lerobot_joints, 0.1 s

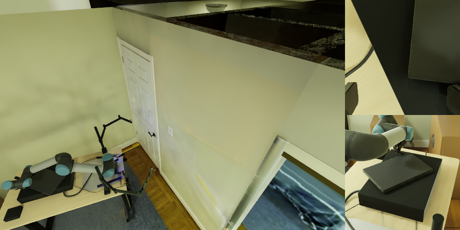R joints -177 -32 48 -116 -119 118, 875 65 26, 20 -47 -86, -84 37 -40, 85. Camera -422 1311 1686, -20 -75 -63, -97 26 0
{"j1.pos": -176.7, "j2.pos": -32.5, "j3.pos": 47.5, "j4.pos": -116.2, "j5.pos": -119.0, "j6.pos": 118.4, "grip.pos": 100}

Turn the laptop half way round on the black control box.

{"j1.pos": -178.0, "j2.pos": -33.7, "j3.pos": 49.3, "j4.pos": -115.9, "j5.pos": -119.8, "j6.pos": 120.6, "grip.pos": 100}
